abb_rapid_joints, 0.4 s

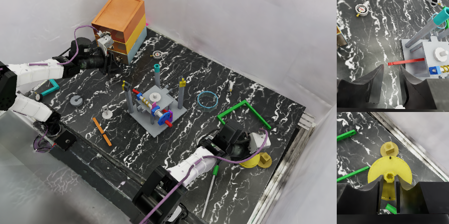R joints -6 75 44 -7 29 25, 345 -413 147, 64 -56 -53, -69 -72 -6, 22. L joints -2 69 36 6 20 -10, 353 225 161, 83 -39 -41, -27 -91 31, 30. Camera -167 -423 1105, 42 31 -85, 60 -80 1
T_ROB_R: MoveAbsJ [-5.6,74.7,43.8,-6.9,29.1,25.0], vmax, fine, tool0;
T_ROB_R: g_MoveTo 22.0;
T_ROB_L: MoveAbsJ [-2.4,69.0,36.4,6.4,20.2,-10.4], vmax, fine, tool0;
T_ROB_L: g_MoveTo 29.5;

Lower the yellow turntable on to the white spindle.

T_ROB_R: MoveAbsJ [8.8,69.6,52.7,-19.4,13.7,15.8], vmax, fine, tool0;
T_ROB_R: g_MoveTo 0.0;
T_ROB_L: MoveAbsJ [-2.2,68.5,37.9,6.0,19.8,-8.9], vmax, fine, tool0;
T_ROB_L: g_MoveTo 29.9;
